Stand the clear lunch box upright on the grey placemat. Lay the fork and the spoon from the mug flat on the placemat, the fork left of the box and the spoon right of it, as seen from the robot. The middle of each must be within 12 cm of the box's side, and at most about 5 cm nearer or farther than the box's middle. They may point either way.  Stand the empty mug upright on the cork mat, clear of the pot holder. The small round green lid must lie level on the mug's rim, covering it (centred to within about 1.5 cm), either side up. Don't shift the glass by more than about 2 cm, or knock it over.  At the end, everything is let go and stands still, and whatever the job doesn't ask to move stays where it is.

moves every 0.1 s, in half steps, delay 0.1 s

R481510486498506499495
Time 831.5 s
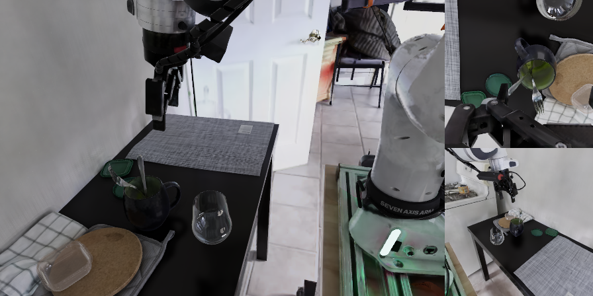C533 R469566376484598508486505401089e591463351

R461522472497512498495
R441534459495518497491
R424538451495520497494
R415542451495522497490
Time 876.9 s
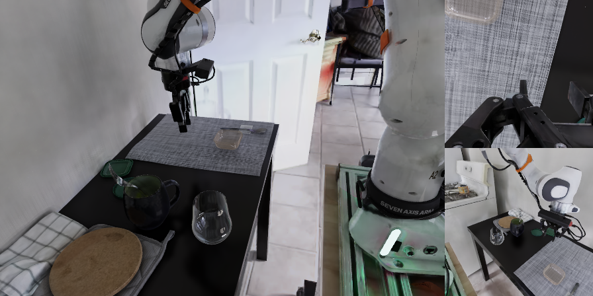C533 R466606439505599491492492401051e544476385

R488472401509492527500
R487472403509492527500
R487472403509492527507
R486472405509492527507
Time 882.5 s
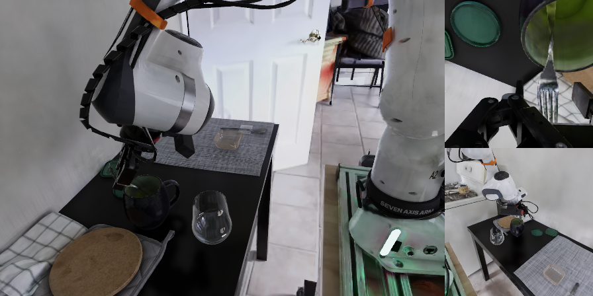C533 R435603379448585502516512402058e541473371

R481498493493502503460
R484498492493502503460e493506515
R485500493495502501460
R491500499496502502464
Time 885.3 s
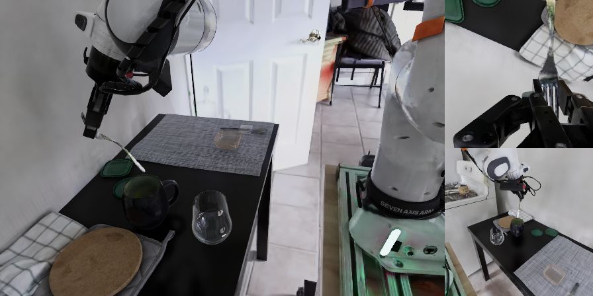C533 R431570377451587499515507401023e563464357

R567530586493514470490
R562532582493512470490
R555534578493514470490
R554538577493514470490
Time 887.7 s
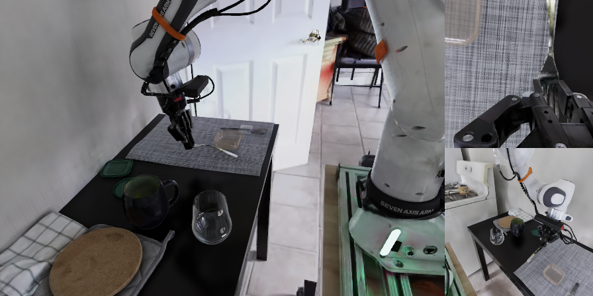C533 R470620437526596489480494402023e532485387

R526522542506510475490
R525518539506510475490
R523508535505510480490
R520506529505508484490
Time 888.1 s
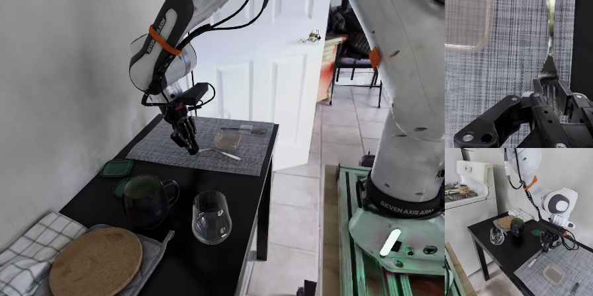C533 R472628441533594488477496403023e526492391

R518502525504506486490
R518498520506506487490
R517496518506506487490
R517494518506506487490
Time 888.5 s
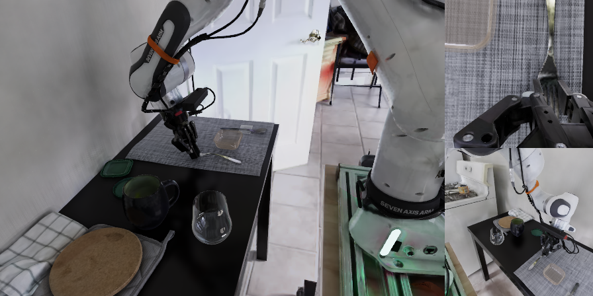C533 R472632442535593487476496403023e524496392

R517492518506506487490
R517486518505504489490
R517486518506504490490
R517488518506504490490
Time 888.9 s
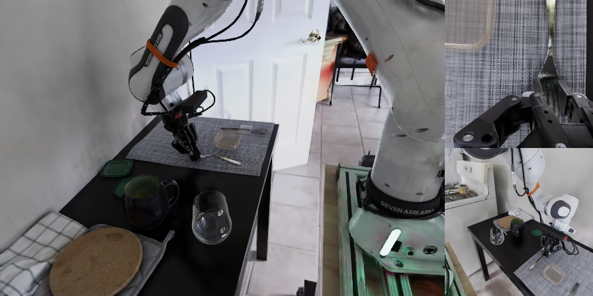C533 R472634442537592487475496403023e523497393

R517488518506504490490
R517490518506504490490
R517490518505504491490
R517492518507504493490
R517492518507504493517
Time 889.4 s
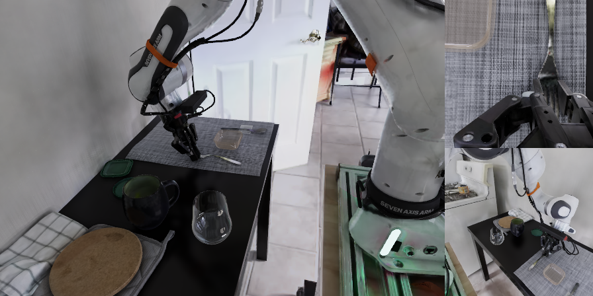C533 R472634442537592487474496403023e523498393

R517492518507504493517
R517492518507502493517
R517490518507502493510
R517490518507502493500
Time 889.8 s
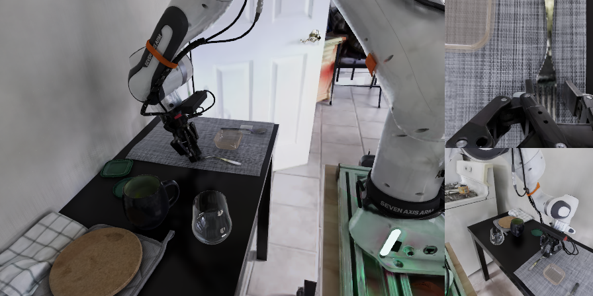C533 R473634442538592487474497403039e523498393

R514490516504502493500
R509490508503502495500
R507488504
R507488504
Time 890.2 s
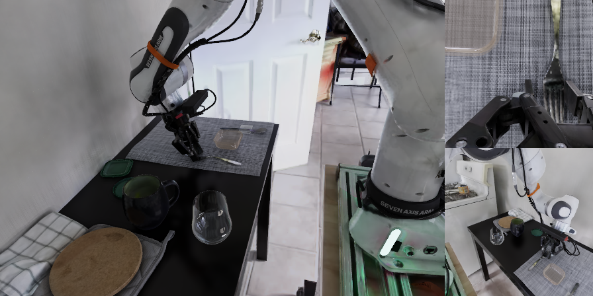C533 R474634444539591488474499404040e522498393

R506488501
R503490499
R501490498
R501492498
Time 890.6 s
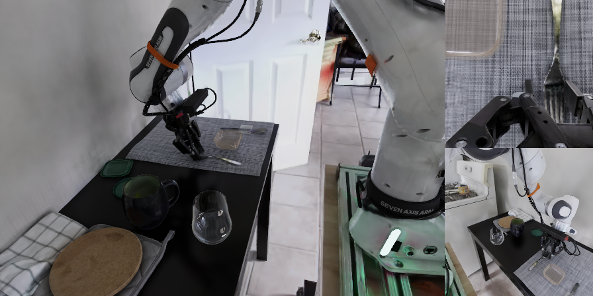C533 R474634444540591489473500404040e522498393

R501494498
R501496498
hold
hold
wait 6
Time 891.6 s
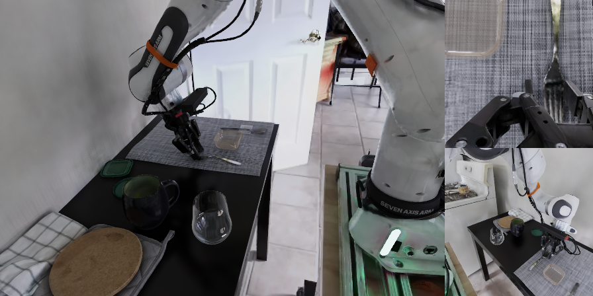C533 R474633444540591489473500404040e522498393

hold
R495470492499500502500
R488442488500502504500
R480424467498502511500
R473418444498502515500
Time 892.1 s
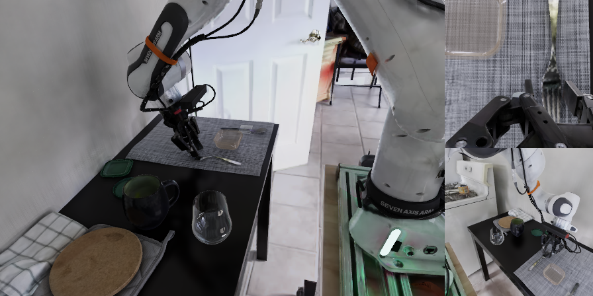C533 R473629444540591489473500404040e523496392

R472428422495504516500
R473440406494506517500
R473452402494506517500
R475460403496506518500
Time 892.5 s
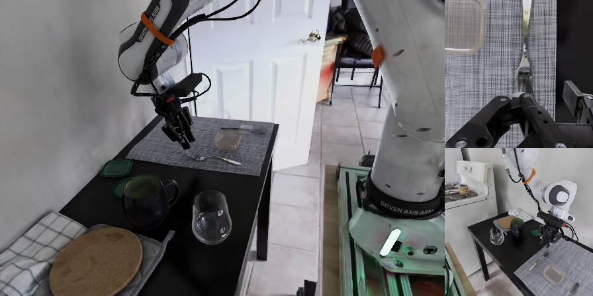C533 R469618436535593489473498404040e528488387

R471466405495506520500
R469468409496506521500
R468468410495506523500
R467468412497506524500
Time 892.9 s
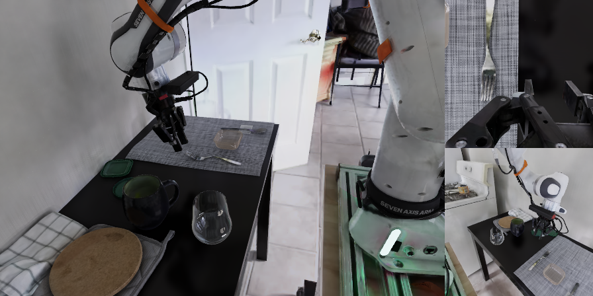C533 R465611423529595487472495404040e533481381

R466468409497506524500
R468468410498506522500
R466468409496506521500
R465470411496508521500
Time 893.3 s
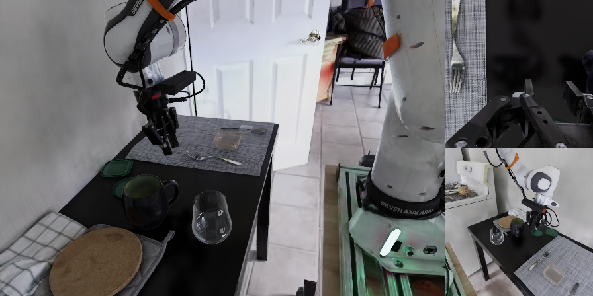C533 R460606410521597485472492404040e538476376

R465470411495508523500
R466470414495508523500
R466470414498506522500
R466470414498506522500
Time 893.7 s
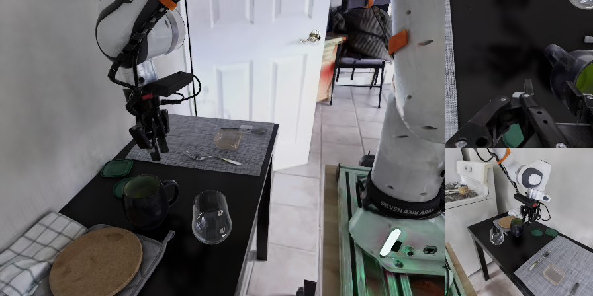C533 R456601398514598483471488405040e542473372

R465472411498508522500
R467472412496508521500
R475482438497506517500
R477486446497506517500
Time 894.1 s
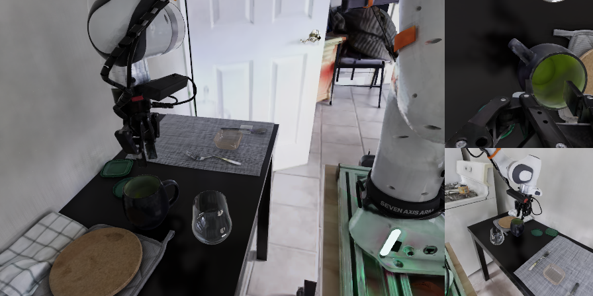C533 R452597385507598482471485405040e546470367

R475490452497506517500
R475494452497506517500
R477496460497506512500
R480502467497506512500
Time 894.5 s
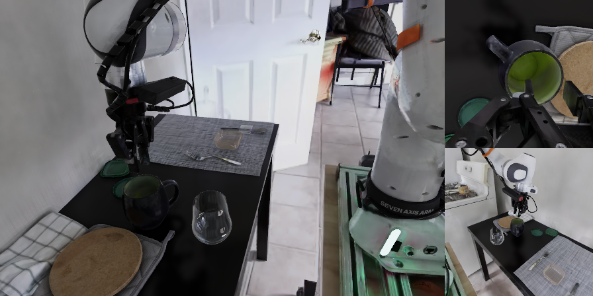C533 R449595378502598481471483406040e548469365

R482508472497506512500
R481512477497506512500
R483514478498506511500
R482514480498506511500
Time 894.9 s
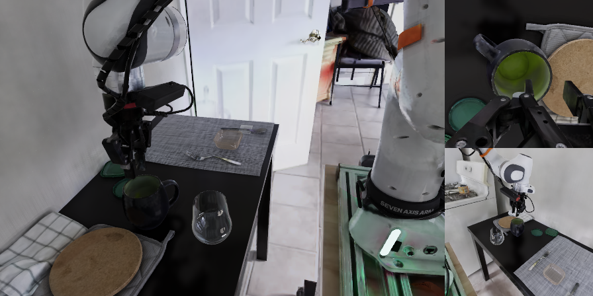C533 R448596374500598481471482406040e548468364

R482514480498506511500
R481514481498506511500
R482512484498506508500
R483510490498504508500
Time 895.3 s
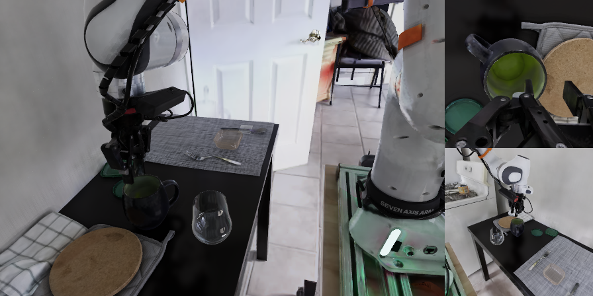C533 R448597371498598481471481406040e548468364

R484508492498504508500
R484506495498504508500
R484506495498504508500
R483506497498504508500
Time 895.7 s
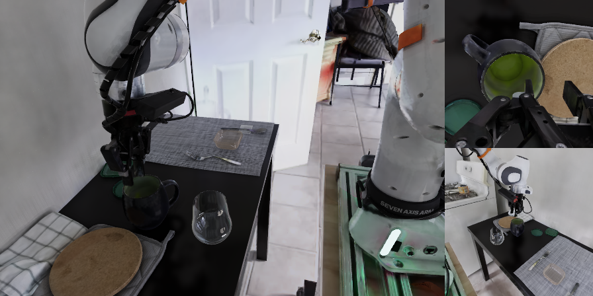C533 R448598371497598481471481406040e548468364

R488506497499502506500
R491506499
R495504501
R496504502
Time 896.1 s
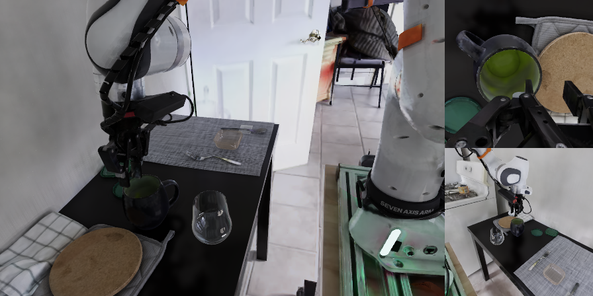C533 R446598370494598481469480407040e548469364

hold
hold
hold
hold
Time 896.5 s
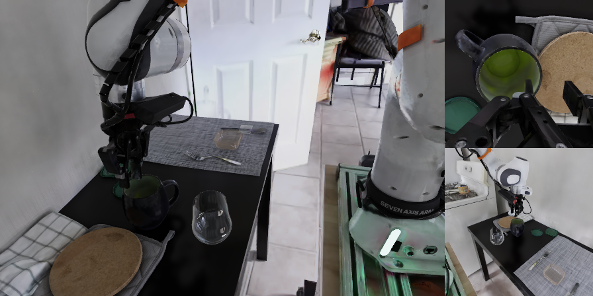C533 R446599370494598480470479407040e548469364

hold
hold
hold
hold
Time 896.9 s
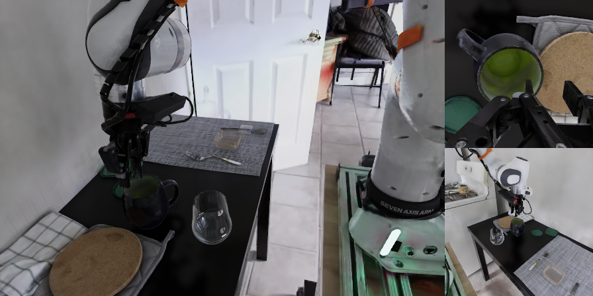C533 R446599370494598480470479407040e547469364

hold
R496518495
R495538492
R494536494
R495544492
R495542492
R495540492
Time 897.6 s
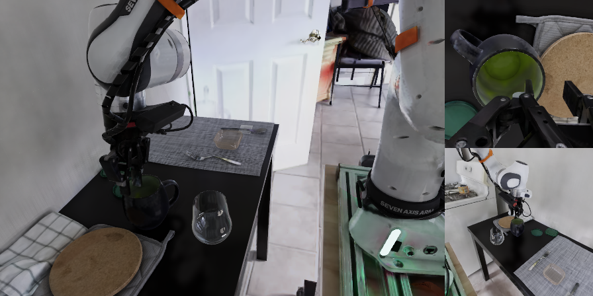C533 R445604369494598480470479407040e544470365

R497532493
R496528495
R496522495
R496520495
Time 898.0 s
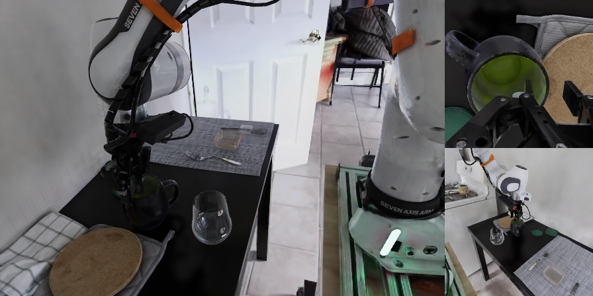C533 R445609369494598480470479407040e541472366

R497520493
R497520493
R496516495
R498512496
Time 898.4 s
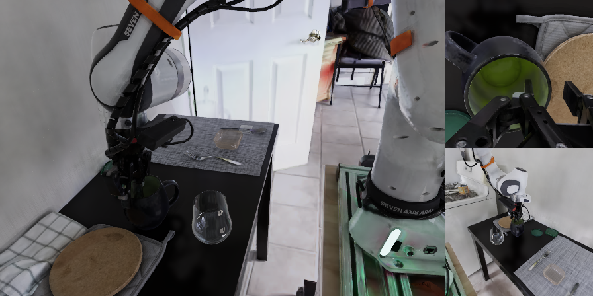C533 R445611368494598480470479407040e540473366

R498510496
R498506496
R498506496
R498504496
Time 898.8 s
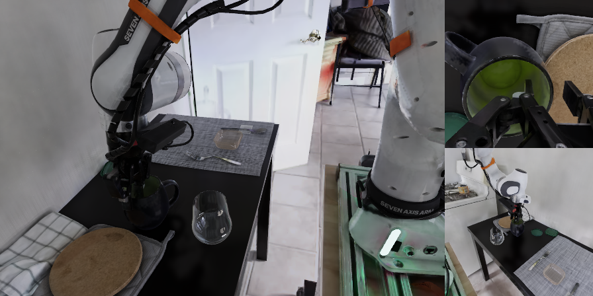C533 R445613368494598480470479407040e539473367

R498504496500500500460
R498504496500500500460
R498502496500500500464
R497502498500500500473
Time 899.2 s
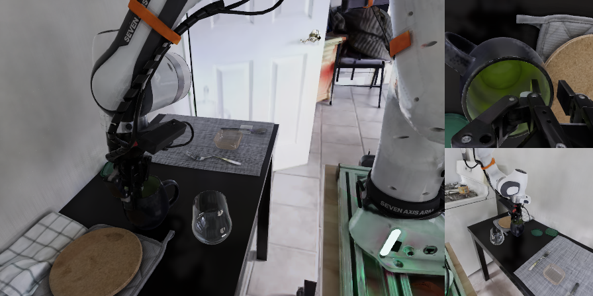C533 R445613368494598480470479407022e539473367

R497502498500500500482
R497500498500500500492
R499502497500500500493
R499502497500500500493
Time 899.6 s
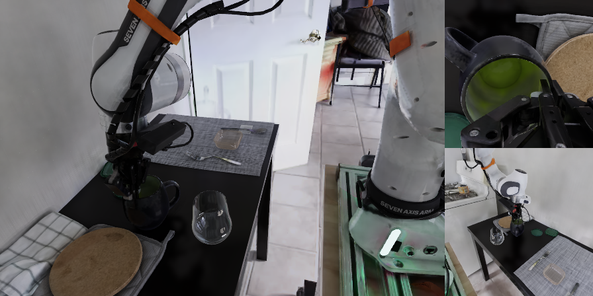C533 R445613368494598480470479407008e538474367

hold
hold
hold
hold
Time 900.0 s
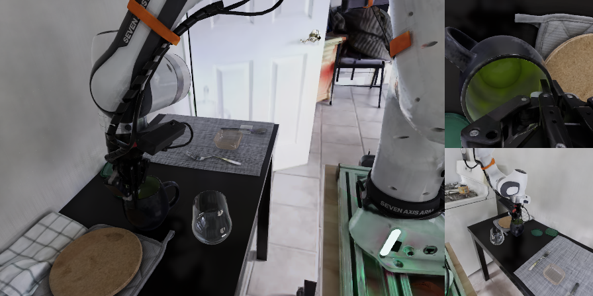C533 R445613367494598480470479407008e538474366

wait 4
R500482500
R500464500
R494436491
R490410482
R479402461
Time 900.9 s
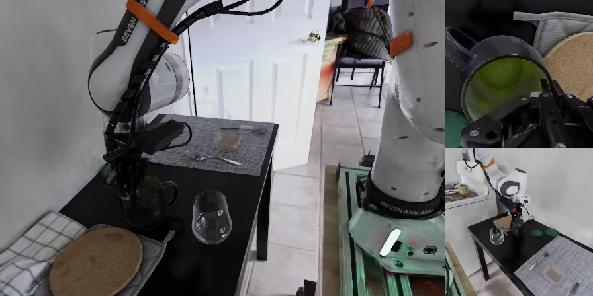C533 R443612367493598480471479407008e539473366

R475404445
R469422432
R466440425503504495493
R463462426503504495493
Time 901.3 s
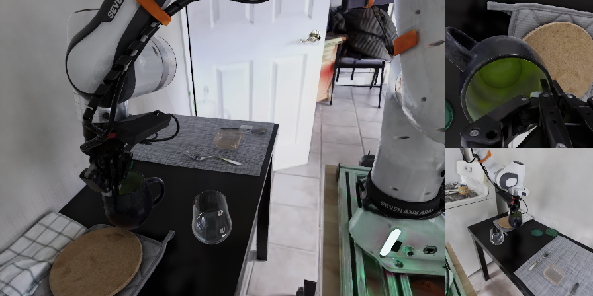C533 R438602358492597478472477407008e540472363

R459476428504504493493
R454488432504504493493
R452494436504502493493
R464492459505502496493
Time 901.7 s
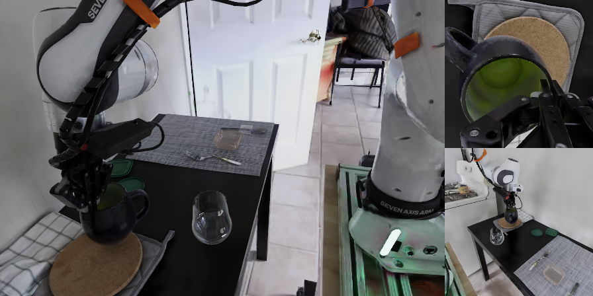C533 R432601345492597478471477407008e537474361

R467496466505502496493
R470496472505504496493
R470496472505504496493
R475492480505504496493
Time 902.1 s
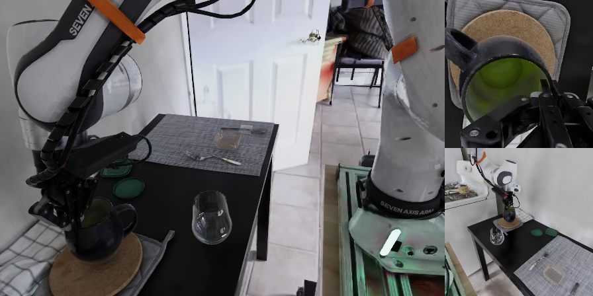C533 R427603338493597478472477407008e532477359

R481496489507504497493
R487500499505504499493
R492500505505504499493
R491500506505504499493
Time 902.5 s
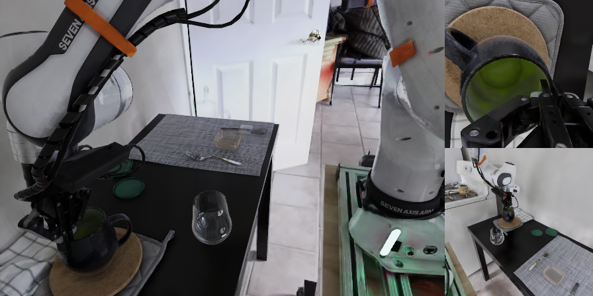C533 R425606334494597478471477407008e529479359

R489498507506504501493
R489500507506504501493
R491502506506502501493
R491504506504502500493
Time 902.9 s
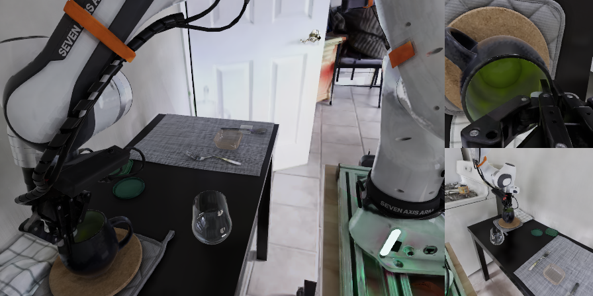C533 R425607334495597478471477407008e528480359

R490504508
R490504508
R490504508
R493504507
R493504507504504500521
R493504507504502500521
R495504509504502500519
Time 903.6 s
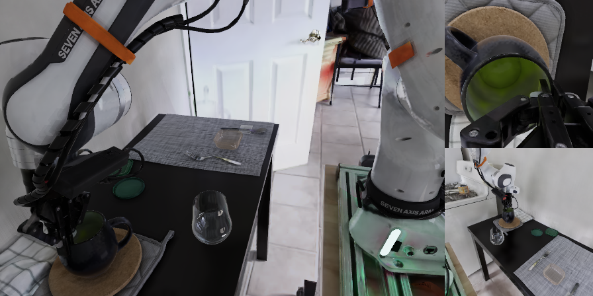C533 R424608334494598479471478407013e528480359

R498500508503502499510
R500494504
R501490503
R503490502
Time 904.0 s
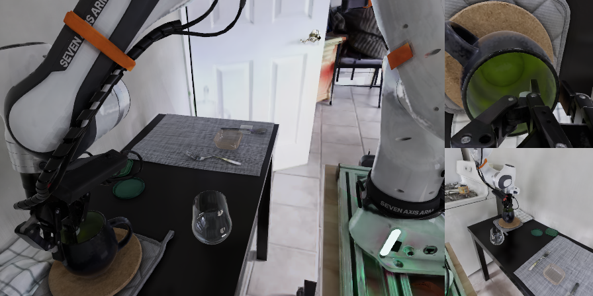C533 R423609335494598480470479407028e527481359

R506492501
R508494502
R509496501
R509496501
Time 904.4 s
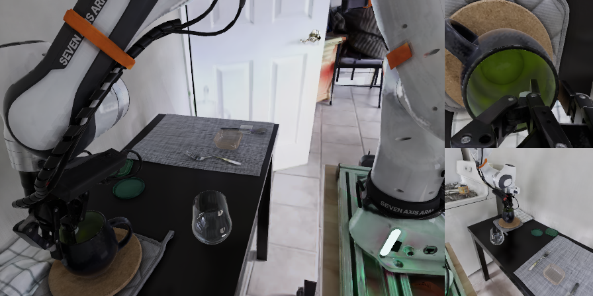C533 R423609335494598480470479407028e527481359

R509496501
R509496501
R509496501
R509498501
R509500501
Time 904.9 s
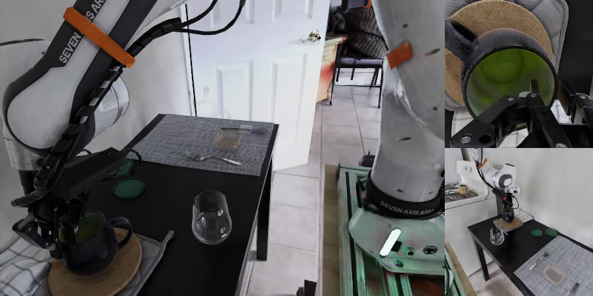C533 R423608335494598480470479407028e527481359

R506502501
R504502500
hold
hold
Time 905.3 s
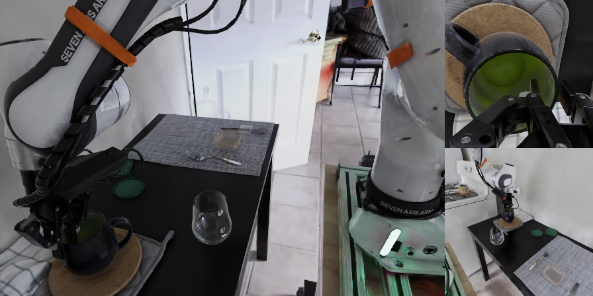C533 R424608335494598480470479407028e527480359

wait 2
R500470507
R503440514
R504420535503500499500
R503412553505500499500
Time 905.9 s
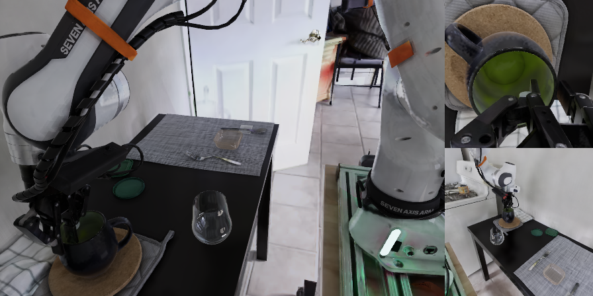C533 R424605336495598480470480407028e529479359

R500430573505500499500
R497454585507500500500
R495480593508498498500
R492496594507496497500
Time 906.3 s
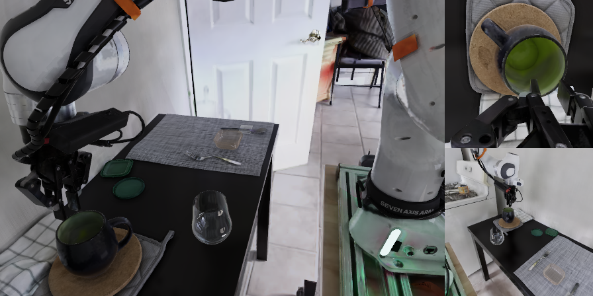C533 R425594346495599484468483407028e535475361

R490508593507494497500
R485514589505494499500
R481522589505494499500
R480530586505494499500
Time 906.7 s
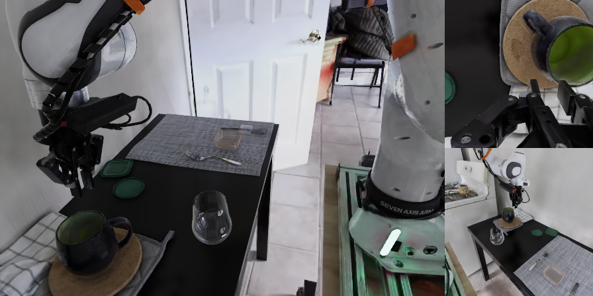C533 R426594361496599488467487407028e536475363

R476540586505492499505
R474546585505492499505
R471554583505492499500
R469558582505494499500
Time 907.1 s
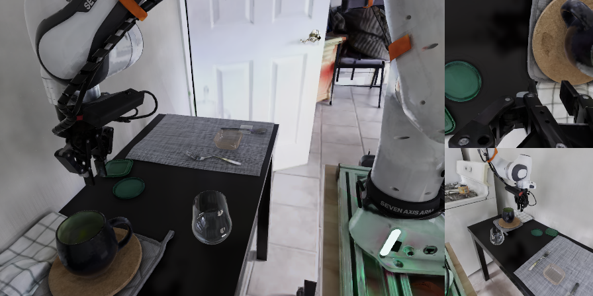C533 R427598374498600491467491406033e534476366

R467564578505494499500
R465568577506494501500
R463572576506494501500
R462576573506494501500
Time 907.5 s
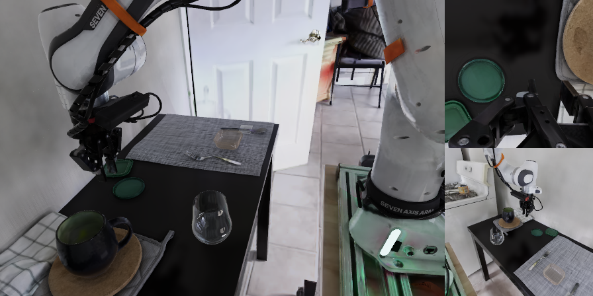C533 R428605385501600494466495406033e530480370

R461560553505494503500
R460560546504492505500
R462558540504492505500
R464556539504492505500
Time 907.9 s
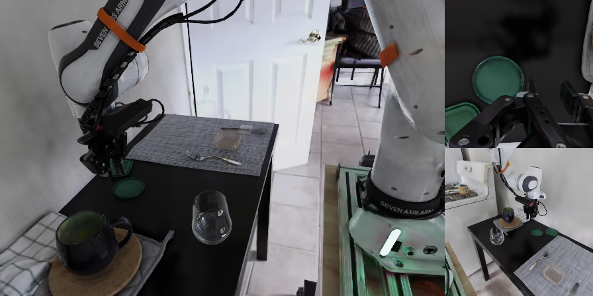C533 R427613392502600496466497406033e526484372

R466546533504494505500
R464544528504494505500
R466542521504494505500
R467542520504494505500
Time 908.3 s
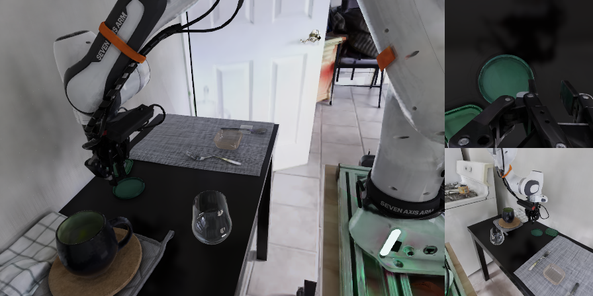C533 R427618396503600498467499406033e523487374

R468540518504494505500
R469538516503494507500
R467538515503494507500
R469536516504494505500
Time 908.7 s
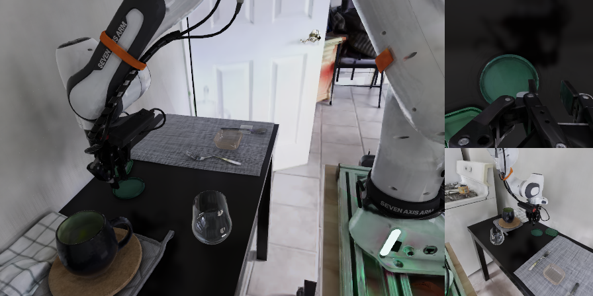C533 R427621397503600498467499406033e521489374

R469534516504494505500
R468528514504494505500
R469524512503494507500
R469520509503494507500
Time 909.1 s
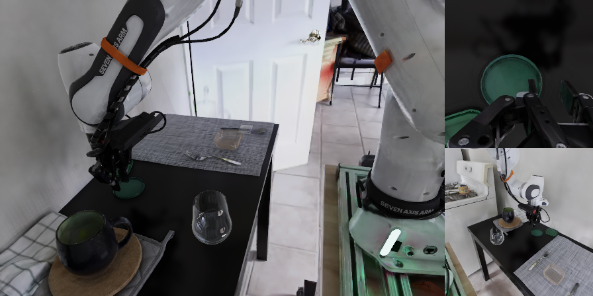C533 R427623398503600499467500406033e520490375

R471518508503494507500
R471518508502494504500
R471518508502494504500
R475516506502494504500
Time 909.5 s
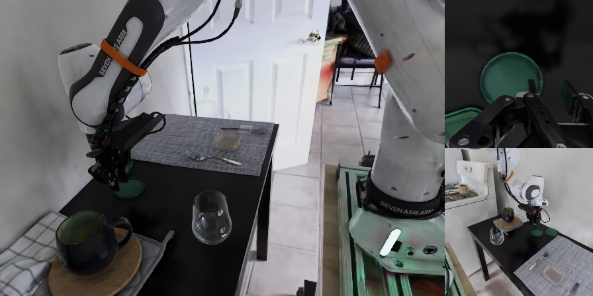C533 R426624399502600499467500405033e520491375

R481514505
R490508501
R496502500
hold
